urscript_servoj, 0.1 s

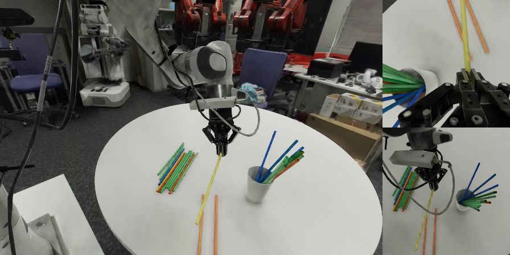R joints 18 25 -25 -111 -14 121 -15, 552 -136 173, -25 -36 -90, -32 91 -28, 7. Camera 132 -418 545, 61 62 -49, 72 -69 2
servoj([0.3096, 0.4353, -0.4390, -1.9343, -0.2375, 2.1131, -0.2548])
rq_move(234)

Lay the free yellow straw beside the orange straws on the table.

servoj([0.2651, 0.5225, -0.3413, -1.9922, -0.1950, 2.1351, -0.4847])
rq_move(255)
